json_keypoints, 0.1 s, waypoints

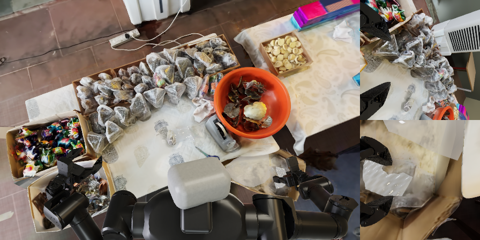R 204 -536 -131, 24 8 -97, 32 -95 0, 68. L 265 446 239, 76 -28 -59, -36 -93 -2, 92. Camera 65 37 1381, 30 1 -96, 1 -100 -1
{"right": {"points": [174.4, -545.7, -15.2, 189.8, -494.6, -131.2, 217.5, -577.7, -131.1]}, "left": {"points": [174.4, 480.4, 309.1, 245.0, 393.9, 237.7, 285.9, 498.6, 239.8]}}

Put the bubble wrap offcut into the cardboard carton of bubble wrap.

{"right": {"points": [174.1, -545.7, -22.1, 190.5, -497.1, -138.1, 216.5, -575.1, -138.0]}}
